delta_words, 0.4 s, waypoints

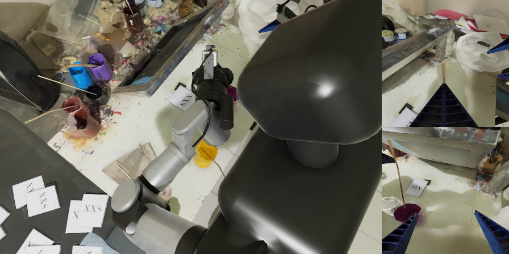R 239 718 585, -80 57 19, 24 1 97, 103. L 79 697 492, 12 32 94, 99 -14 -8, 2. Camera 958, 0 94 35, 100 0 0

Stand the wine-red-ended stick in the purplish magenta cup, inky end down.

L right 10 down 44 near 11 ccw 4 close 2
